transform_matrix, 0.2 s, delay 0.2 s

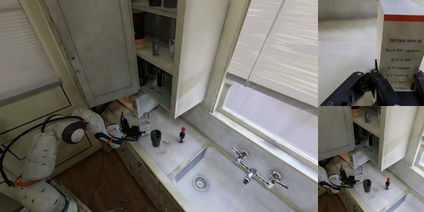R 728 -76 58, 80 -53 -27, -55 -83 1, 37. Camera 97 -627 1074, 64 39 -66, 52 -85 0
matrix: 0.229 -0.551 0.803 0.728 -0.139 -0.835 -0.533 -0.076 0.963 0.010 -0.268 0.058; gripper: 0.037

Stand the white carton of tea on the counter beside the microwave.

matrix: 0.217 -0.547 0.808 0.741 -0.138 -0.837 -0.529 -0.073 0.966 0.004 -0.257 0.049; gripper: 0.000
